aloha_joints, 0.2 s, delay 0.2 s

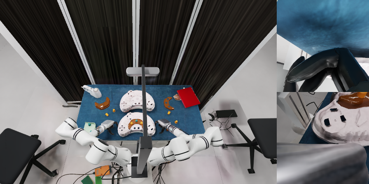R joints 19 -75 13 -106 -72 31 -21, 279 -173 39, -31 56 -77, 91 40 -7, 73, tips -19 82 133, -29 141 144, -35 81 101, -52 80 94, -58 82 63. L joints -35 -72 16 -98 80 56 -6, 262 208 37, -28 -63 -72, 94 -34 -7, 73, tips 12 78 138, 23 138 149, 29 81 92, 42 77 76, 60 72 74. Camera -174 23 1278, 56 -1 -83, 1 -100 2
[-0.616, -1.257, 0.280, -1.718, 1.404, 0.983, -0.111, 0.74, 0.012, 0.078, 0.138, 0.023, 0.138, 0.149, 0.029, 0.081, 0.092, 0.042, 0.077, 0.076, 0.060, 0.072, 0.074, 0.338, -1.304, 0.219, -1.843, -1.256, 0.539, -0.367, 0.72, -0.019, 0.082, 0.133, -0.029, 0.141, 0.144, -0.035, 0.081, 0.101, -0.052, 0.080, 0.094, -0.058, 0.082, 0.063]

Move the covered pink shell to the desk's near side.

[-0.616, -1.296, 0.273, -1.695, 1.427, 0.994, -0.122, 0.81, 0.012, 0.078, 0.138, 0.023, 0.137, 0.149, 0.029, 0.081, 0.092, 0.042, 0.077, 0.076, 0.060, 0.072, 0.074, 0.329, -1.340, 0.214, -1.825, -1.313, 0.534, -0.329, 0.78, -0.019, 0.082, 0.133, -0.029, 0.141, 0.144, -0.035, 0.081, 0.101, -0.052, 0.080, 0.094, -0.058, 0.082, 0.063]
